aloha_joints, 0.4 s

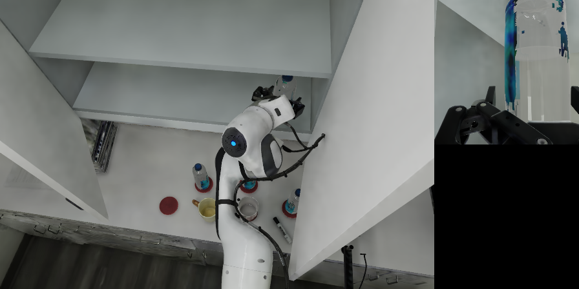R joints 8 10 -15 -71 -31 138 35, 761 -139 654, 77 -46 -44, 51 86 0, 88. Camera 148 -2 1408, 49 8 -87, 4 -100 -7
[0.135, 0.172, -0.266, -1.244, -0.535, 2.417, 0.614, 1.00]

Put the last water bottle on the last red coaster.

[0.144, 0.170, -0.273, -1.248, -0.538, 2.415, 0.619, 1.00]
